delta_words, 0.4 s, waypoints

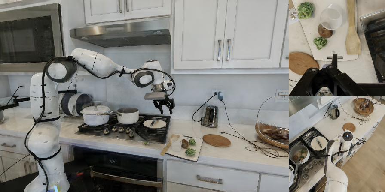R 141 268 870, 29 94 16, -79 14 60, 62. Camera 515, 0 18 98, 100 1 0

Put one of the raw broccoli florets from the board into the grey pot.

R right 132 down 104 away 18 tipaway 3 cw 20 tipleft 5 open 9
